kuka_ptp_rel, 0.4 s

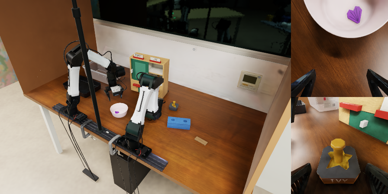R joints 6 127 30 68 -51 -22, 353 -79 20, 47 83 -30, 87 -50 0, 91. L joints -17 103 64 -53 14 102, 268 118 55, -13 -23 -97, -87 50 0, 81. Camera -598 -742 901, 67 47 -57, 57 -82 -1

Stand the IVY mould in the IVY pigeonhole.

R: PTP_REL {A1 0.03, A2 -0.12, A3 -0.01, A4 -0.28, A5 0.12, A6 0.12}
R: GRIP(48.9)
